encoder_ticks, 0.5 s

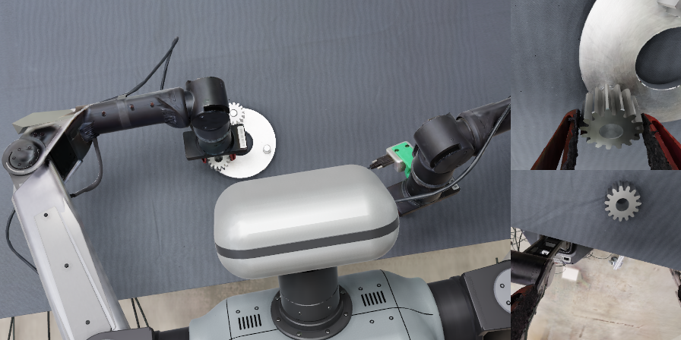R joints 25 125 -24 -2 -89 88, 156 -229 145, -29 3 -96, 21 -97 -9, 95. L joints -19 159 -70 14 90 -88, 321 84 46, -18 1 -98, -3 -100 0, 42. Camera 78 59 1314, 16 -3 -99, -18 -98 0
2331,3470,1770,2026,1038,3047,95,1836,3858,1249,2208,3072,1046,42

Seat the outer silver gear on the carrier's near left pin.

2331,3470,1770,2026,1038,3047,95,1847,3858,1243,2221,3067,1055,0
